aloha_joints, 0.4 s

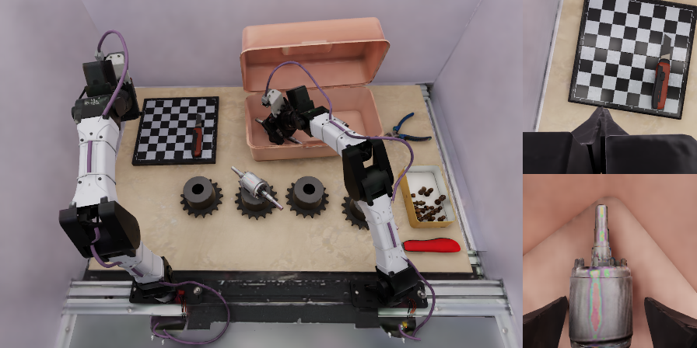R joints 26 140 114 -21 -19 -25, 532 -5 29, 43 57 -70, 83 -56 6, 74. L joints 11 93 97 -45 -1 0, 429 391 267, 73 15 -67, 20 -98 0, 0. Camera -145 12 977, 47 3 -88, 2 -100 -3
[0.195, 1.626, 1.697, -0.792, -0.013, -0.005, 0.00, 0.447, 2.448, 1.988, -0.358, -0.327, -0.434, 0.83]

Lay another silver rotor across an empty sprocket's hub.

[0.195, 1.626, 1.697, -0.792, -0.013, -0.005, 0.00, 0.447, 2.448, 1.988, -0.364, -0.327, -0.434, 0.78]
